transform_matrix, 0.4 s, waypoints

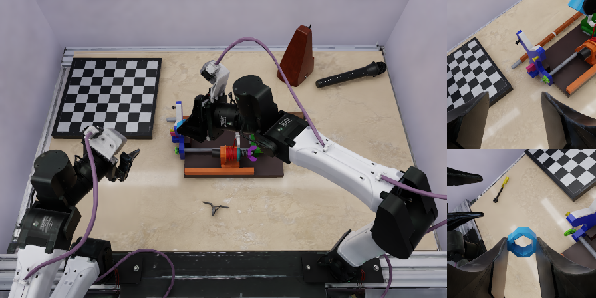R 268 77 271, 36 89 -29, 76 -45 -46, 30. L 232 217 255, 85 -50 -19, -53 -80 -28, 58. Camera -165 -13 957, 48 1 -88, 0 -100 -1
right matrix: 0.542 0.761 0.357 0.268 0.052 -0.454 0.890 0.077 0.839 -0.464 -0.286 0.271; gripper: 0.030
left matrix: 0.012 -0.534 0.846 0.232 -0.339 -0.798 -0.499 0.217 0.941 -0.281 -0.190 0.255; gripper: 0.058

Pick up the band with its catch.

right matrix: 0.538 0.797 0.275 0.266 0.010 -0.332 0.943 0.074 0.843 -0.504 -0.187 0.287; gripper: 0.019
left matrix: -0.338 -0.592 0.731 0.235 -0.320 -0.658 -0.681 0.165 0.885 -0.464 0.033 0.264
